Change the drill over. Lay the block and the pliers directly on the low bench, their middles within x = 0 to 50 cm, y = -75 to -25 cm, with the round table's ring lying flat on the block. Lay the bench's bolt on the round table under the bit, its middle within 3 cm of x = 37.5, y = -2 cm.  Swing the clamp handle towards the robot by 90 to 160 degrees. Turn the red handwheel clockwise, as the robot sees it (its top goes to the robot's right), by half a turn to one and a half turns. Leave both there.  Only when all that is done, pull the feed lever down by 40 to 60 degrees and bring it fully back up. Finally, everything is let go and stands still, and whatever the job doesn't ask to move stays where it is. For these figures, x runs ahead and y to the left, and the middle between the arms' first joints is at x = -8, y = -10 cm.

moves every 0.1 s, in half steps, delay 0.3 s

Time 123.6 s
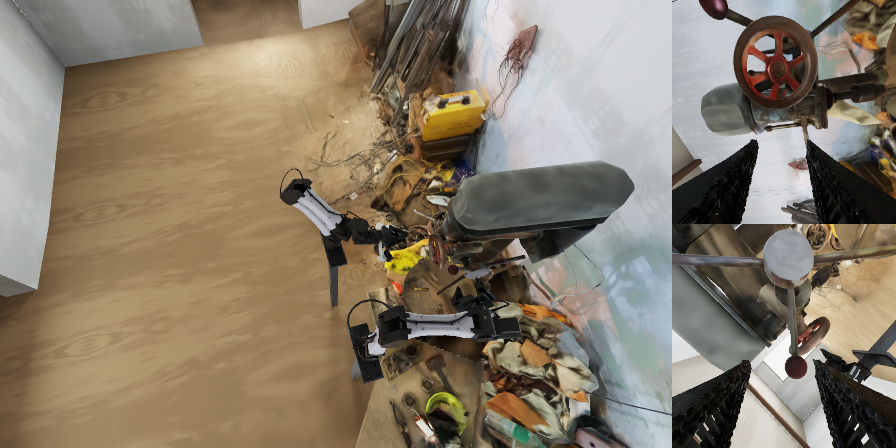C561 R609769333515536592433572483071 L566790391600498502501599516052

R496486477497508483500
R495486479497506483500
R495486479496506485500
R497486479496506485500
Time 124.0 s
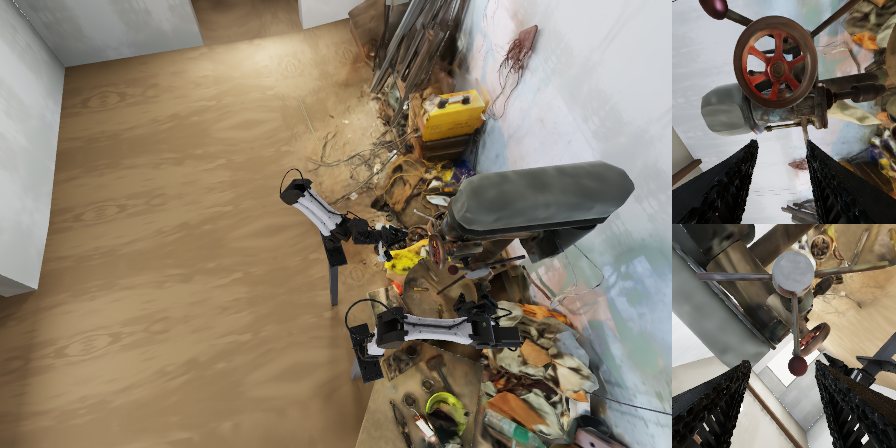C561 R611768329521536591433573487071 L566790391600498502501599516052

R495486483496506485500
R492486489496504485500
R491486494496502485500
R490486496496502485500
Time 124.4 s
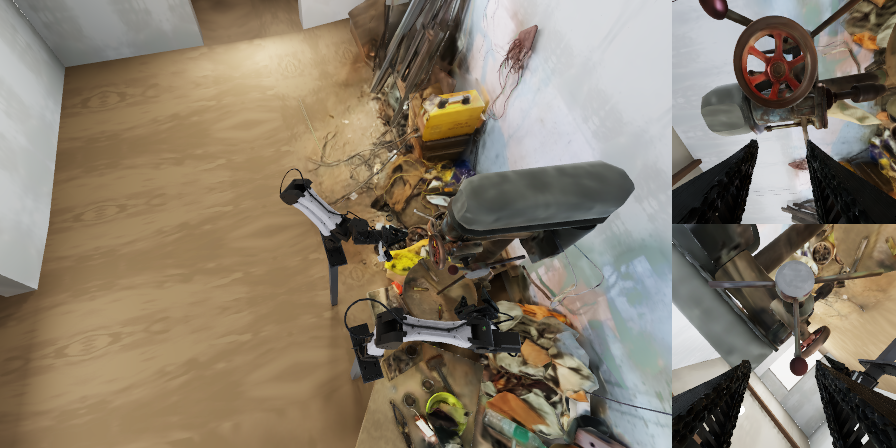C561 R612768325524536590433573489071 L566790391600498502501599516052

R492486497496500485500
R490488496496500487500
R490486498496500487500
R492488499496500487500
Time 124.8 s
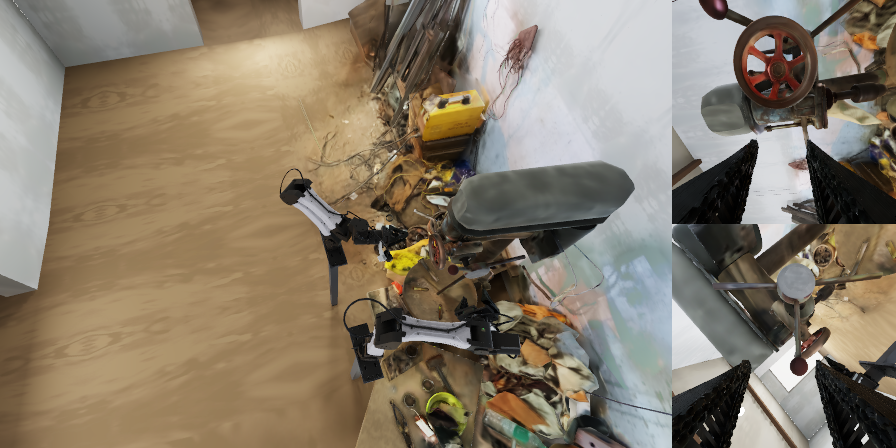C561 R612768325525536590434574489071 L566790391600498502501599516052

R496492499498500489500
hold
R504506499
R504506499
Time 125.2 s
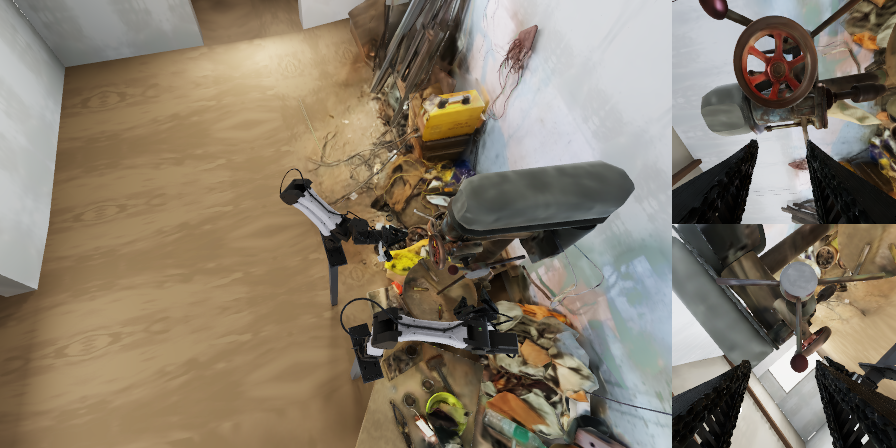C561 R610765325527535590437577489071 L566790391600498502501599516052

R502504498
R502504498
R502504498
R502504500
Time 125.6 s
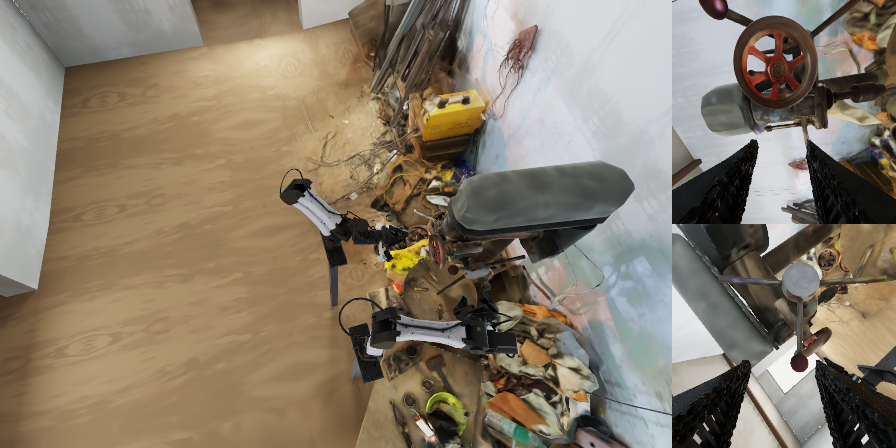C561 R610766325528535590438578489071 L566790391600498502501599516052

R502504500
R502504500
R500504500
R500504500
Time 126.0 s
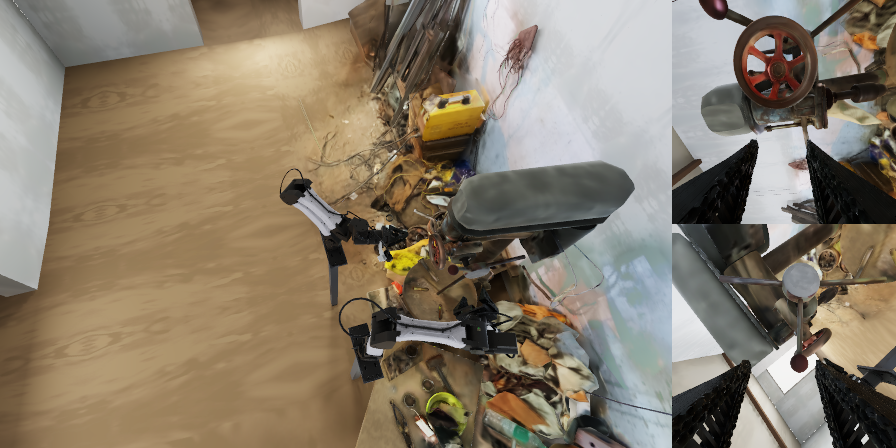C561 R610766325528535590439578489071 L566790391600498502501599516052

R502504500
hold
hold
hold
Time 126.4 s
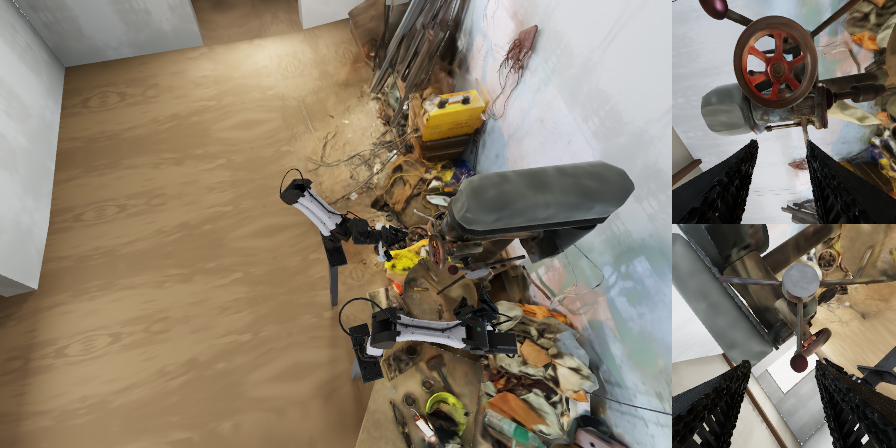C561 R610766325528535590439578489071 L566790391600498502501599516052

hold
hold
hold
hold
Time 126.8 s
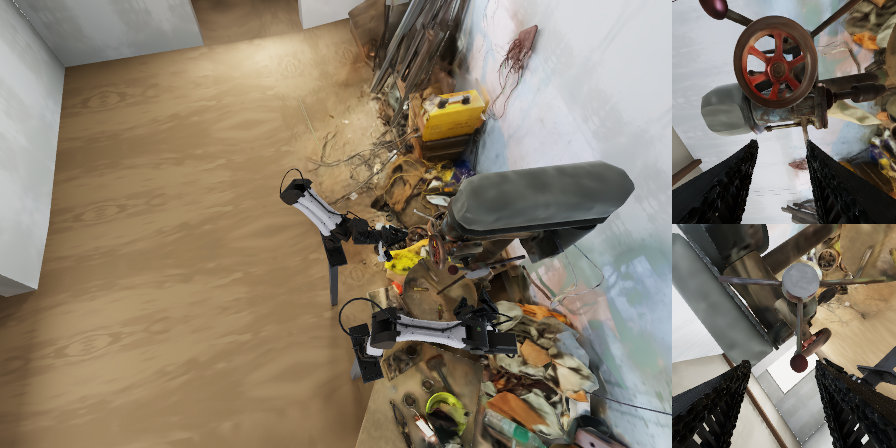C561 R610766325528535590439578489071 L566790391600498502501599516052

hold
hold
hold
hold
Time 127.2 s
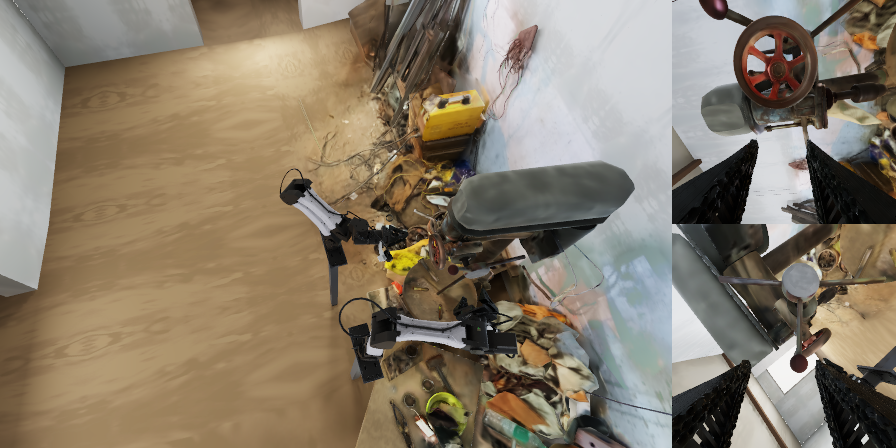C561 R610766325528535590439578489071 L566790391600498502501599516052

done
